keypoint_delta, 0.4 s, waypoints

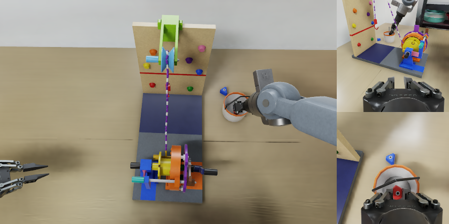R 238 867 447, -10 91 40, 99 5 15, 21. L -330 735 192, 84 46 30, 34 -3 -94, 21. Camera 913, 0 90 45, 100 0 0

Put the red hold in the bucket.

R500500500485498499514500503 L500500500499500504502500496
